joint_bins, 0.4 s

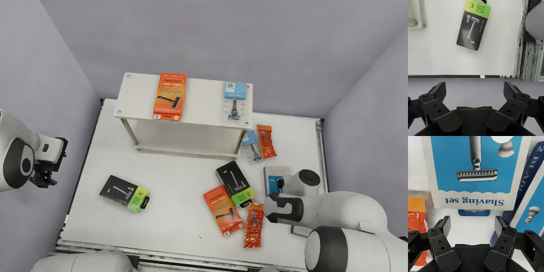R joints -5 1 -5 -167 -7 158 -54, 284 -356 42, -19 -1 -98, 10 -100 0, 66. L joints 9 -45 15 -148 11 104 62, 289 457 366, 0 0 -100, -100 -1 0, 85. Camera 69 -17 1177, 43 2 -90, 10 -100 2

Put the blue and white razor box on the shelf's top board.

129 137 128 131 129 134 128 199 128 128 128 128 128 128 128 255
